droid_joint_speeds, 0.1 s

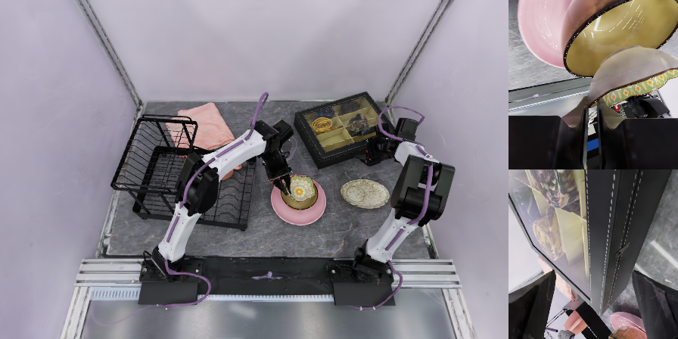R joints -21 106 67 -14 -27 58, 442 -354 93, 65 25 -71, -67 -25 -70, 84. L joints -44 129 115 -71 26 -58, 243 -75 119, -26 -37 -89, 26 -92 31, 7. Camera -161 11 969, 50 2 -87, 1 -100 -2

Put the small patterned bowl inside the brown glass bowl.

[0.00, 0.00, 0.00, 0.00, 0.00, 0.00, 0.00, 0.00, 0.02, 0.02, -0.01, -0.02, -0.02, 1.00]
